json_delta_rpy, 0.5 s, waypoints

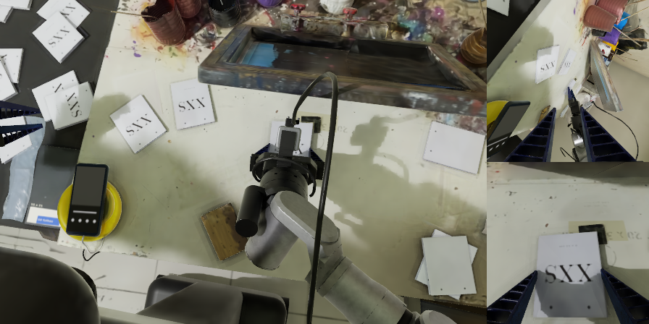R 382 -182 22, 70 2 -71, 3 -100 0, 87. L 337 314 162, 42 -75 -50, 58 -20 79, 36. Camera 175 -177 875, 19 10 -98, 16 -98 -7

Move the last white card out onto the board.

{"right": {"position": {"x": -36.5, "y": 103.8, "z": 41.8}, "rotation": {"roll": -0.3, "pitch": 0.8, "yaw": 13.0}, "grip": 0.74}, "left": {"position": {"x": 0.0, "y": -0.1, "z": 0.0}, "rotation": {"roll": 0.1, "pitch": 0.0, "yaw": 0.1}, "grip": 0.34}}
